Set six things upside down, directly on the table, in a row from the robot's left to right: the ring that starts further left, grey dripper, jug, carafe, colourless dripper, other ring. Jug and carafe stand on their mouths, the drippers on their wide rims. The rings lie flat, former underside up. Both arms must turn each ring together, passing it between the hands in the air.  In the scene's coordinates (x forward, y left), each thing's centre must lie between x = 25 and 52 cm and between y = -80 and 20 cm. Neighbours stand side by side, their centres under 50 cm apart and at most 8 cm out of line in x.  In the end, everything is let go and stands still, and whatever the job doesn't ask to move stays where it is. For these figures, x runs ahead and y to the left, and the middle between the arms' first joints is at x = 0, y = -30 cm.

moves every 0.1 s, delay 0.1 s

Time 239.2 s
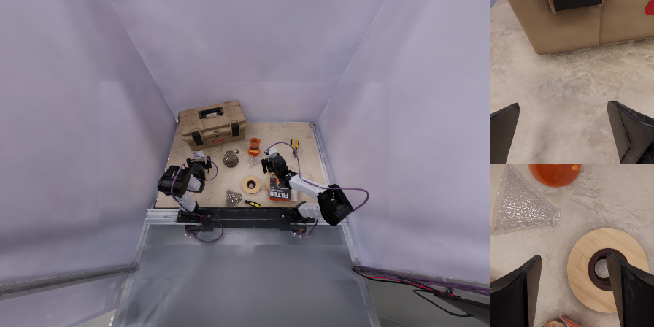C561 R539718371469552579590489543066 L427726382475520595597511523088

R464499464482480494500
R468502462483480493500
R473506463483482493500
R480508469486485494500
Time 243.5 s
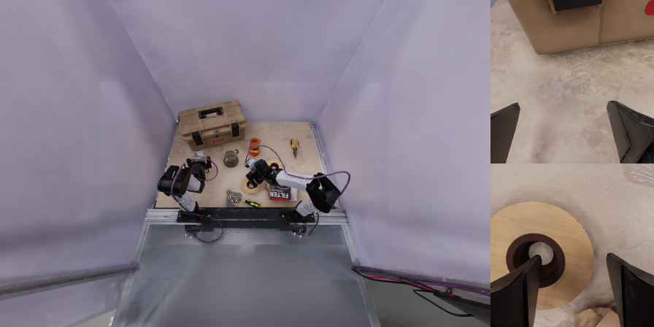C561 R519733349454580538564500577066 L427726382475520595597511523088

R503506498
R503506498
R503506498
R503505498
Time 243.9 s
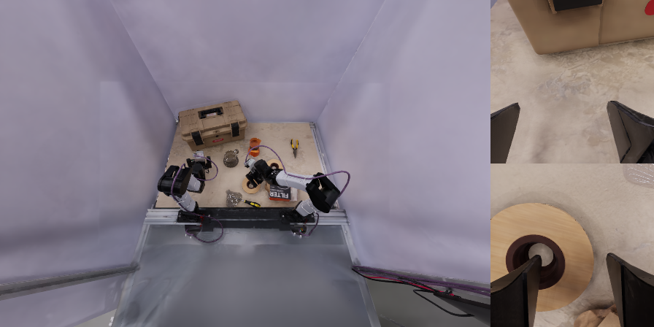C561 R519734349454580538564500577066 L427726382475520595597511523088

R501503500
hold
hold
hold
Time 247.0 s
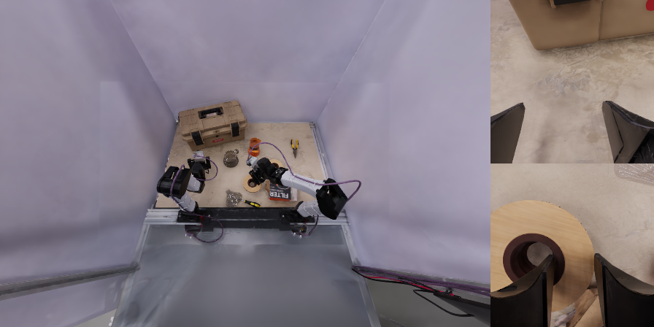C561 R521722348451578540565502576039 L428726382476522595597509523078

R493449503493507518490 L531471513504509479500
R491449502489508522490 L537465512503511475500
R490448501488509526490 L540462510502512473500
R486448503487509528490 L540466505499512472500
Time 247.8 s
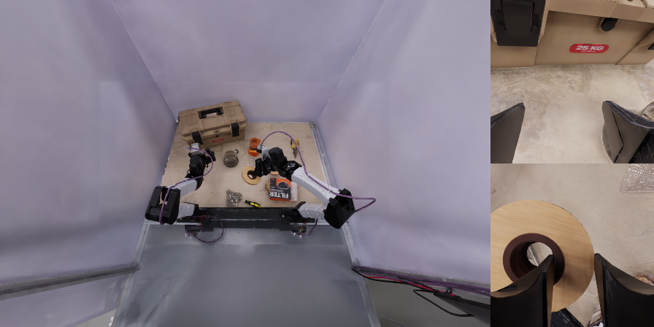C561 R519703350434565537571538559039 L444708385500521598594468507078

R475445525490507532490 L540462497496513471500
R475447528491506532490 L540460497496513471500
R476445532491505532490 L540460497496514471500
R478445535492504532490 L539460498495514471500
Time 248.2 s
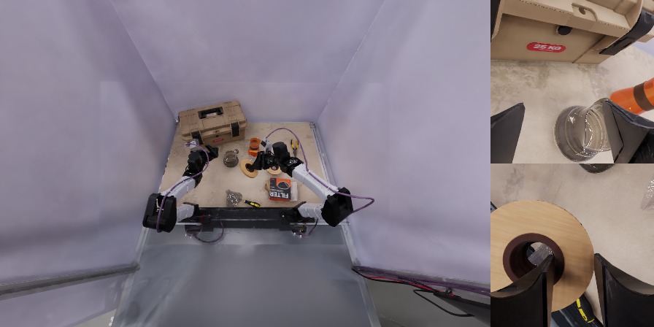C561 R515695355424554536565561545039 L454699385515522596584445499078

R479445537493503532490 L539460499495514471500
R481447540494502531490 L540458501496514471500
R483448542495500531490 L540458503496514471500
R485450545496499530490 L540460505495515471500
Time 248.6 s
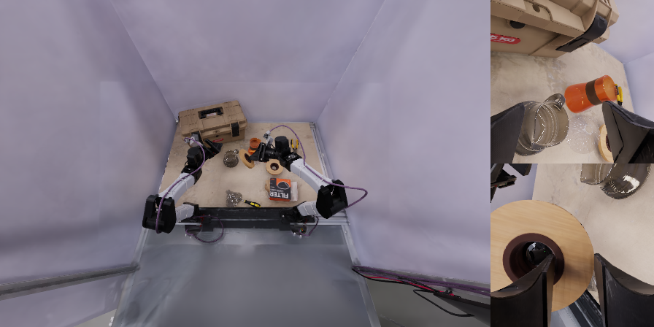C561 R511689365416540536552580531039 L463689385531520593567426494078

R487451547497498530490 L539462507494515471500
R488454548498497529490 L539461508494516472500
R490456548499497528490 L539458509495516472500
R492458546501496527490 L538456509497516473500
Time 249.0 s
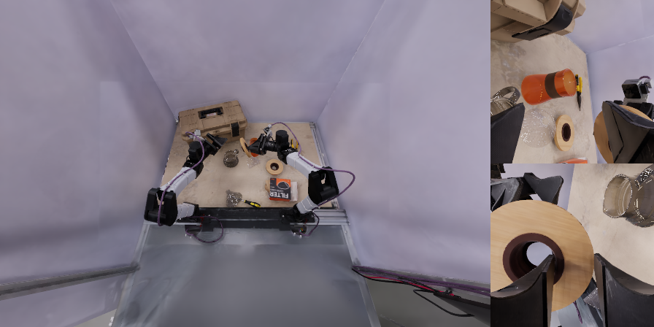C561 R508686379410525536533592520039 L473683388546518587545411494078

R495460541502496525490 L536456508499515474500
R497461532504496521490 L530460505500513478500
R498463525505496518490 L526462503501511481500
R498464520506496516490 L523464503502510484500
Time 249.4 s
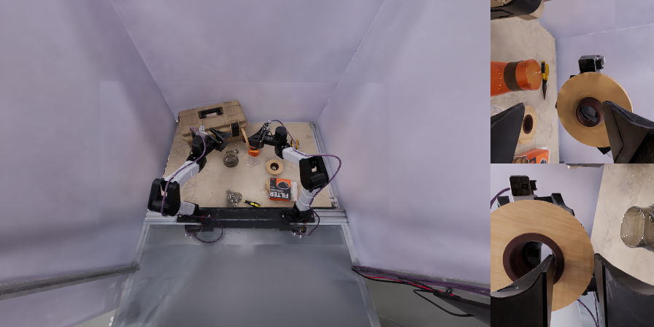C561 R506684392407510535515598513039 L482677391558512581525403497078

R499467518506497514490 L520466503503509486500
R500472516506498511490 L517470503503507488500
R501475513505498509490 L514473502503506490500
R501475512506499508490 L514474501504506491500
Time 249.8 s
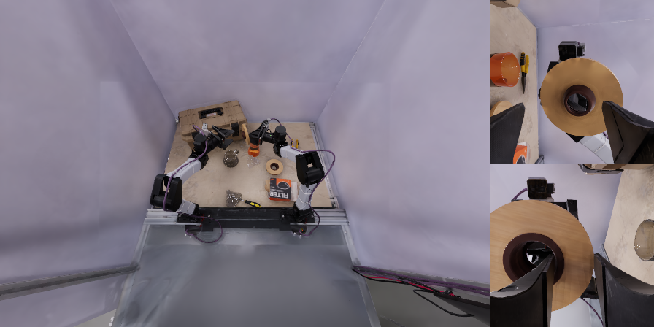C561 R505682396406501533505599512039 L486673393563507577514401498078

R501476512506499508490 L513473502504506492500
R501478512505499508490 L513475502504505493500
R501479512505499507490 L511477502504505494500
R501480511505499506490 L511478501505504494500
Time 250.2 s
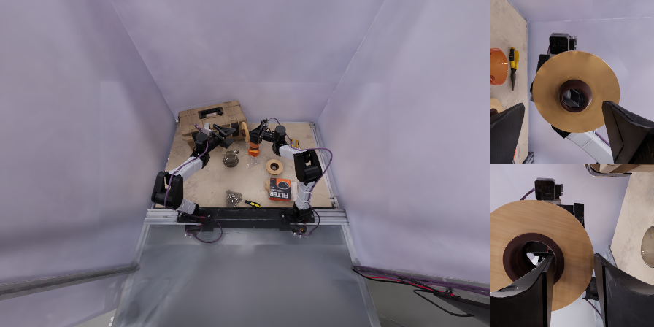C561 R504681398405496532500599511039 L489672393566505575508400499078

R502479508506500505490 L508479501505504495500
R503479507506500504490 L506480500505503496500
R503481506506500504490 L505480500505503497500
R503482506506500503490 L504480500505502497500
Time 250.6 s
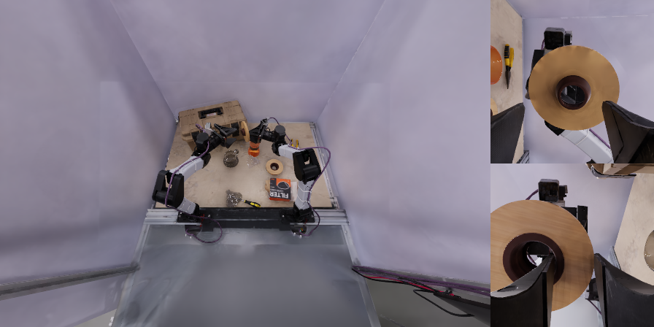C561 R504680399405495532498599510039 L490671394567504574506400500078

R503482506506500503490 L504481500505502497500
R503484505505501503490 L504481500505502498500
R502490503504500502490 L504483500505502498500
R501497501 L503489500503502499500
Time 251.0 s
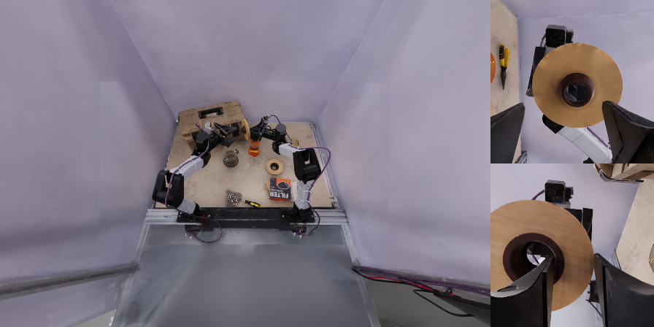C561 R505676400405491531495599515039 L491668394568501573504400497078

L501497499
L500502500
L500503500
L499503501
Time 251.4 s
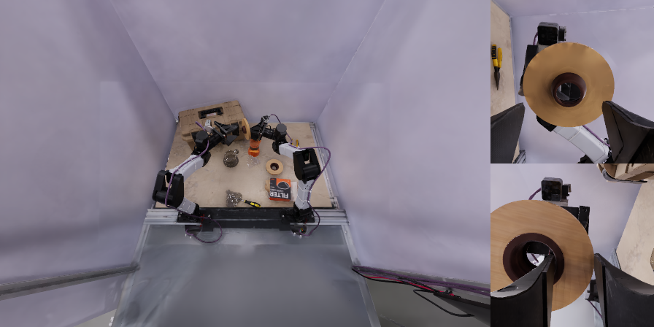C561 R505675400405490530494598517039 L492665394569498572503400495078

L499502501
L499502501
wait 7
L507500502500502500500
L514500504500504501500
L514499504501503501500
L516498502501503501500
L515498500
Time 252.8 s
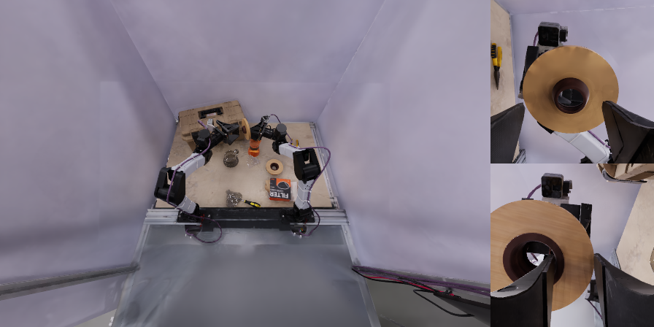C561 R505675400405490530494598516039 L494666395571499571503400495078

L514497502
L512499503
L509499504
L508498505
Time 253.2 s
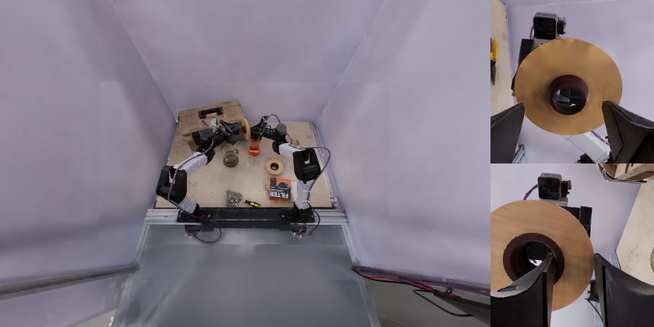C561 R505675400405490530494598516039 L499666395573499568503400495078

L507497505
L506496504
L504496504502498500500
L502497504502497500500
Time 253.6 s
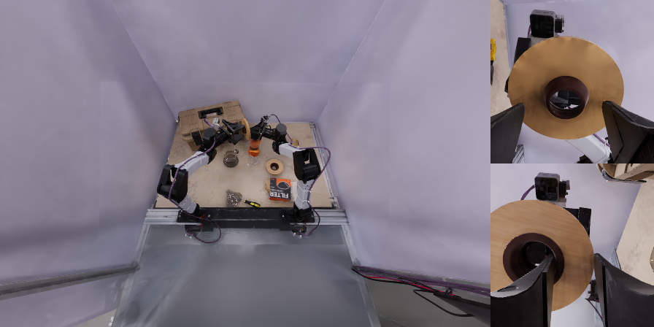C561 R505675400405490530495599516039 L502665395574499568503400495078

L500497504501497500500
L500497503502497500500
L499496503
L499496503
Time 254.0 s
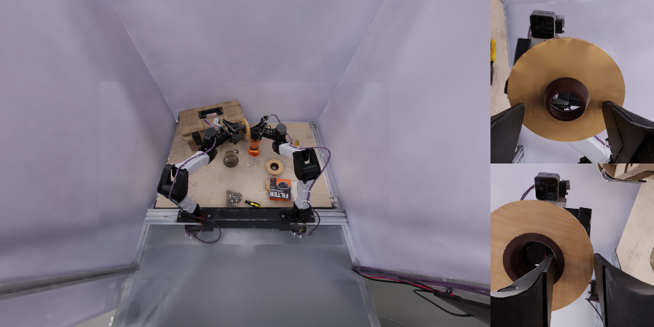C561 R505675400405490530495599516039 L502665395573499568503400495078

L499496503
L499496502
L500496502
L500497501
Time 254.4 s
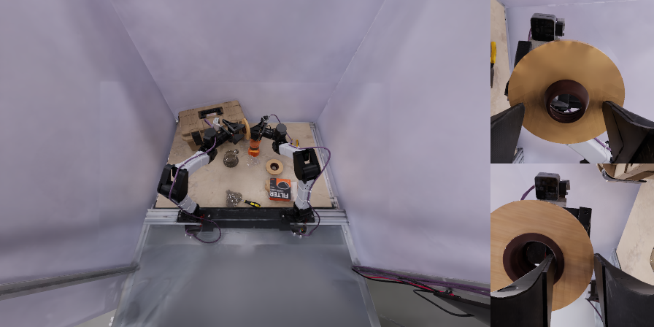C561 R505675400405490530495599516039 L502665396572499569503400495078

L500497500
hold
hold
hold
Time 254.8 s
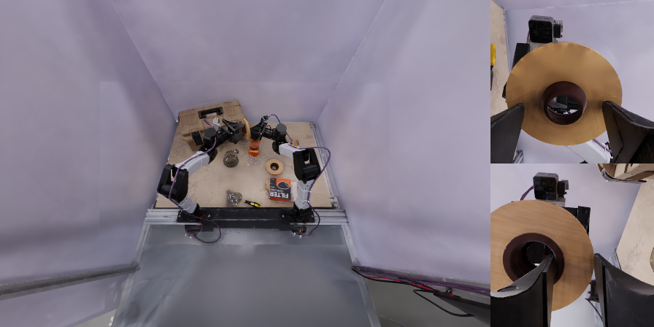C561 R505675400405490530495599516039 L502665396572498570503400494078

hold
hold
hold
L500500500499501500460
